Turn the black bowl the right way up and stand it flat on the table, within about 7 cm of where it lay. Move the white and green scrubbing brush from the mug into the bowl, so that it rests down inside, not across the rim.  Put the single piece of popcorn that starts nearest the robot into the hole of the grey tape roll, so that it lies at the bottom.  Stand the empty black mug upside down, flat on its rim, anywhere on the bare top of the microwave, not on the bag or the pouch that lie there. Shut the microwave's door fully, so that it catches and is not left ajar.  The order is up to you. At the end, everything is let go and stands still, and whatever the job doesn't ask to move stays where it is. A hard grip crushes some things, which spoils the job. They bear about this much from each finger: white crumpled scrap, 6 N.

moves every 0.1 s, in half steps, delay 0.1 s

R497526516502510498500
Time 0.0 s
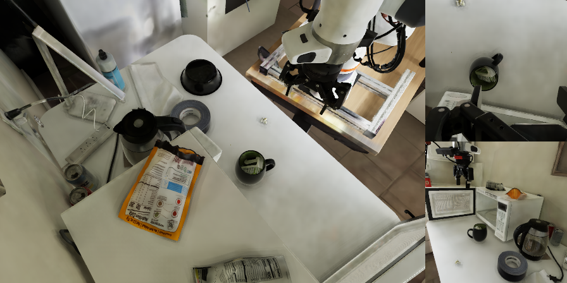C563 R557641346503600497579496439088e628557442

R493550532502518496500
R488572546504526494500
R486562539502524496500
R484566541504524494500
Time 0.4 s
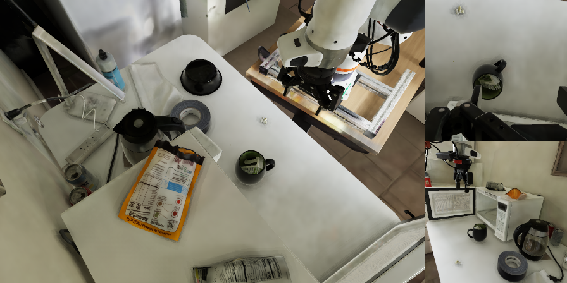C563 R557648351506600499573495432088e628557441

R484568539504526494500
R482578543506530492500
R485562535504524492500
R483566535506524490460
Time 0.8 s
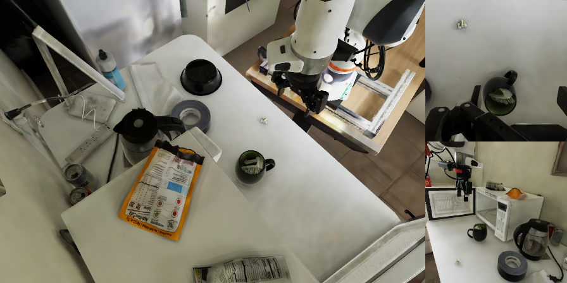C563 R555659357509600502565495424088e627556439

R479570535508524490460
R476580537510528488460
R479564529508522490464
R477568531508524490473
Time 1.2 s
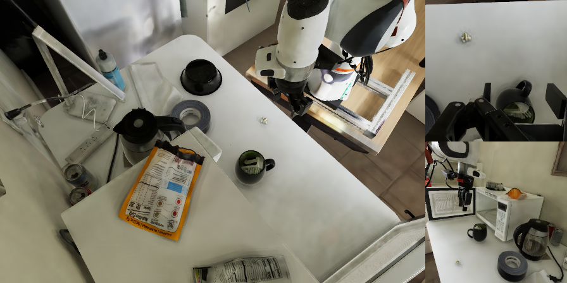C563 R553669363515599505556496417058e623554434

R475570533508526490482
R474578539510530488491
R479564531508524490500
R481566535508526492500
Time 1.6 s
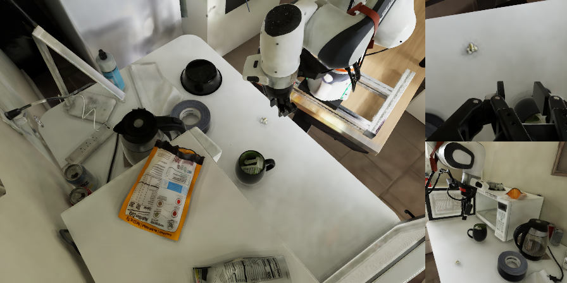C563 R550679368521597508546497411039e617553428

R482570537506528494500
R482576545506532496500
R486560537504526496500
R492562542504528498500
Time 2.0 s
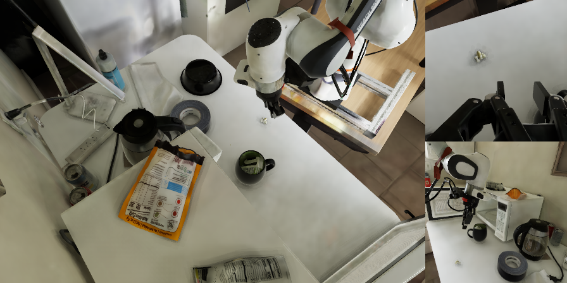C563 R548689374525596509535500406039e610553423

R496564544502530502500
R500572552502534504500
R502558542500526502500
R508558544498528504500
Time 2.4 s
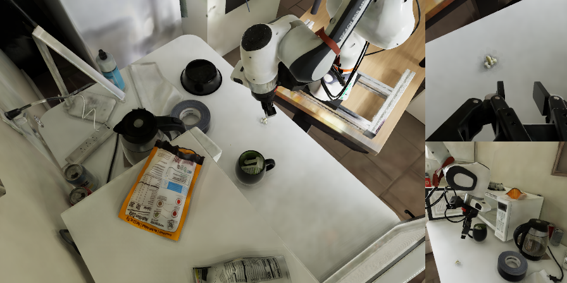C563 R548698381525597507523502403039e606553420

R510562544498530508500
R514566551498532510500
R514556545498528508500
R515552535498524506500
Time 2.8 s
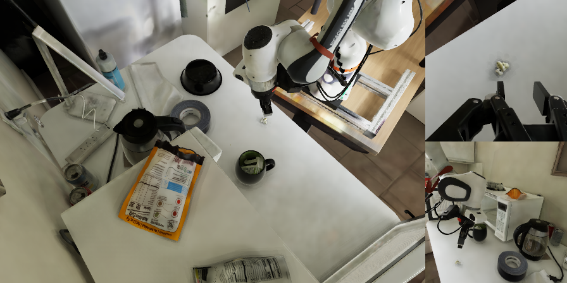C563 R550707387522597504510502401039e602553419

R511546524498520506500
R509542518498518506500
R509538516498514504500
R507532514498512504500
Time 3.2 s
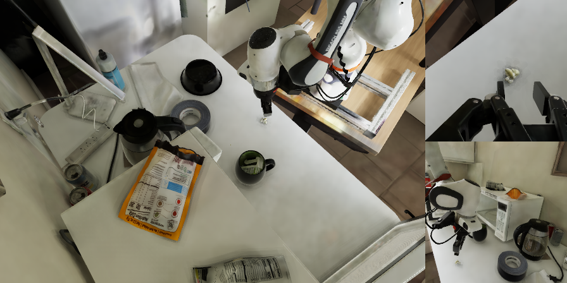C563 R551714390520598501502501400039e599554416

R505526512498510504500
R503522512498508504500
R504520510498506502500
R504520508
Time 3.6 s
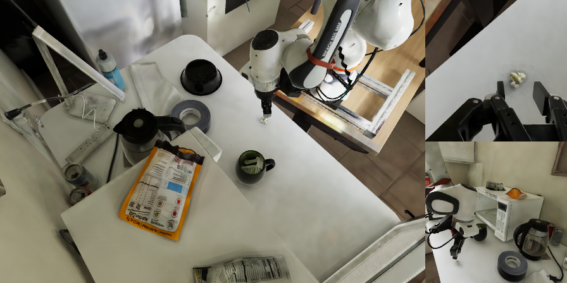C563 R552717392519598500497501400039e595555414

R504520508498504502500
R502514506
R502510506
R500504504
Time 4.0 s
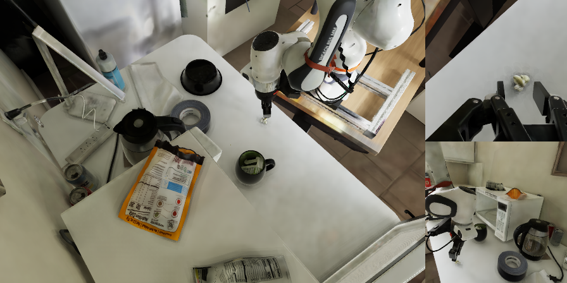C563 R553719392519598500496501400039e593555413

hold
hold
hold
hold
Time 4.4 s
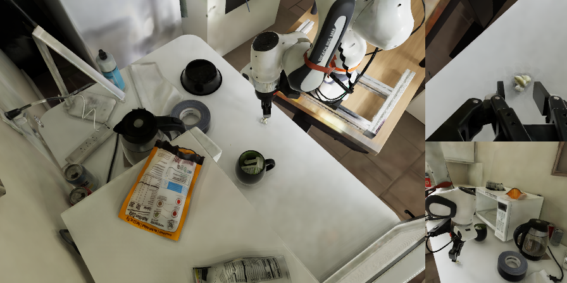C563 R553720392518598500496500400039e593555412

hold
hold
hold
hold
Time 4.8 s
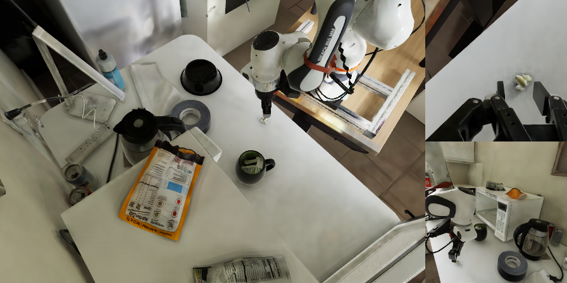C563 R553720393518598499496500400039e593555412

hold
R498516490500504500500
R499530484500506502500
R499540480500506500500
R501538484
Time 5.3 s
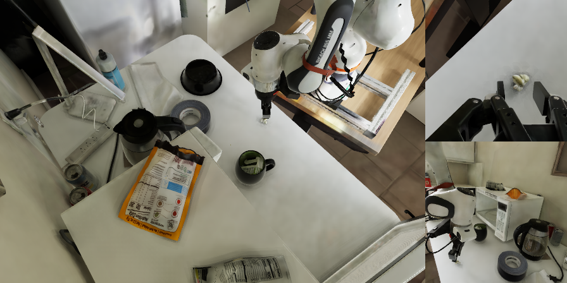C563 R553721391517599497492498400039e591556410

R499538488
R494536490
R494532490
R494532492
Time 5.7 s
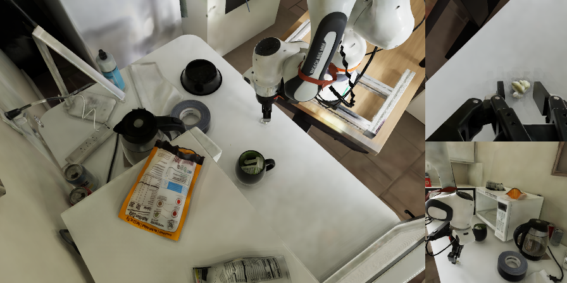C563 R554726391517599498492499400039e587558405

R494526492
R494524494
R494524494
R494524494
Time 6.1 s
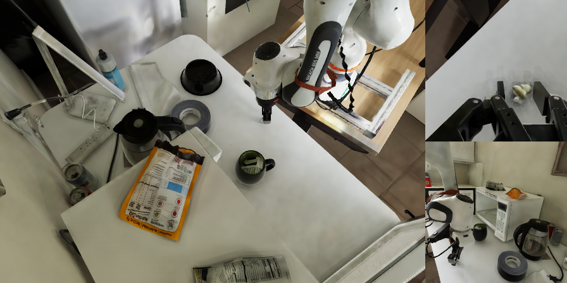C563 R554728391517599499492500400039e584560402

R492520492
R492516492
R492512492
R492508490
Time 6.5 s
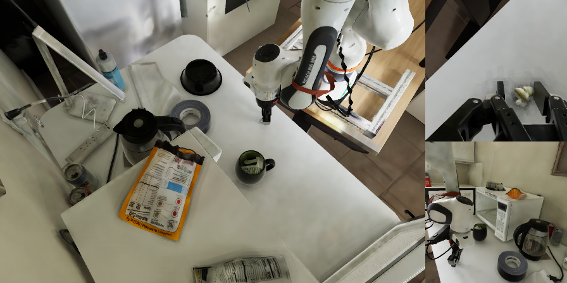C563 R554730391517599499493500400039e582561401

R492506490
R492506490
R494506492
R498506496
